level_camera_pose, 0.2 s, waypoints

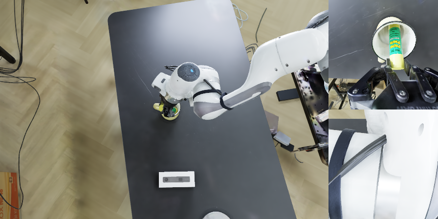R -14 1064 330, -26 96 -5, 22 1 -98, 30. Camera 1174, -1 96 29, 100 1 0
R496766332474596495522501402030

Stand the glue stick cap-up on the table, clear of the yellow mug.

R496746336458590491522501402000
